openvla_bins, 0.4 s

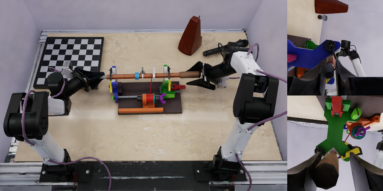R 197 -74 983, -68 27 68, 0 93 -37, 50. L -181 -86 978, 69 -57 44, 0 -62 -79, 14. Camera 957, -1 -48 -88

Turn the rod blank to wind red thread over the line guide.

128 128 128 183 127 128 146 129 130 129 71 129 129 0
